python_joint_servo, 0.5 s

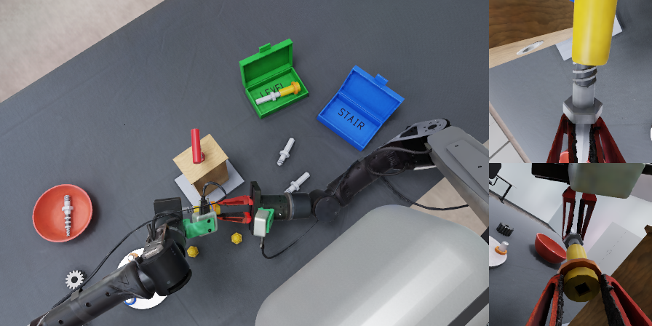R joints -15 147 -66 2 36 -98, 350 20 126, 57 80 18, 58 -55 60, 25. L joints -24 146 -46 49 86 24, 409 110 143, 47 -20 -86, -71 50 -50, 14. Camera 222 61 919, 21 -17 -96, -63 -77 0
right.servo_j([-0.267, 2.569, -1.154, 0.031, 0.623, -1.704])
right.gripper.move(0.025)
left.servo_j([-0.419, 2.540, -0.799, 0.849, 1.499, 0.411])
left.gripper.move(0.014)

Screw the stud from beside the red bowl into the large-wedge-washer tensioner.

right.servo_j([-0.221, 2.533, -1.122, 0.153, 0.556, -0.714])
right.gripper.move(0.006)
left.servo_j([-0.420, 2.552, -0.796, 0.843, 1.494, 0.404])
left.gripper.move(0.000)
